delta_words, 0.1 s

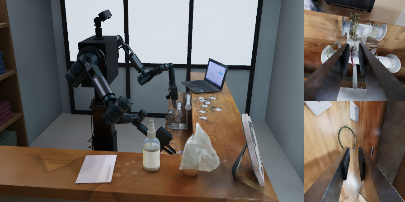R 119 872 1525, 75 66 -2, 65 -75 -10, 14. L 157 749 1953, 11 99 0, -3 0 100, 15. Camera 712, 0 34 94, 100 0 0

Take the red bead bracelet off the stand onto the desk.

R left 4 up 5 tipaway 0 close 1 L right 1 down 4 near 2 tipnear 1 ccw 2 open 1
